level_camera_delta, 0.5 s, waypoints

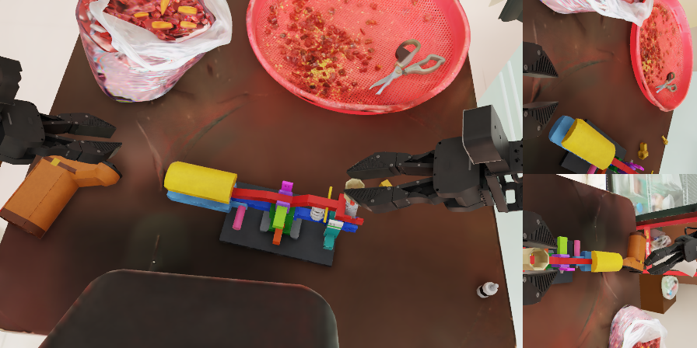R 141 583 278, -79 59 18, 22 -1 97, 28. L -261 641 390, 68 67 31, 42 0 -91, 30. Camera 819, 0 89 45, 100 0 0

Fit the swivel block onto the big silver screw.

R502514501500501500488 L500500500501501501501
